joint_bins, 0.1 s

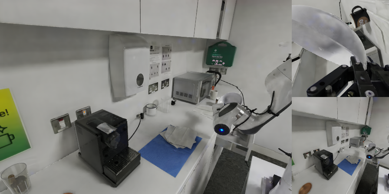R joints -2 -12 1 -157 -100 103 80, 243 414 172, 96 25 -7, -17 37 -91, 10. Camera -785 232 600, 71 60 -36, 65 -76 0

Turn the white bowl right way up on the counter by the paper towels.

126 129 122 132 121 146 127 0
